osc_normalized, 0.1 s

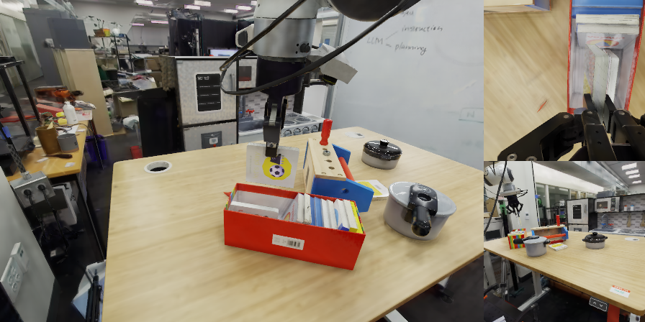R 574 375 213, 10 -7 -99, -73 68 -12, 13. Camera 249 639 392, 77 -46 -45, -51 -86 2

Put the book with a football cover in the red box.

[0.000, 0.004, -0.001, 0.000, 0.000, 0.000, 1.00]
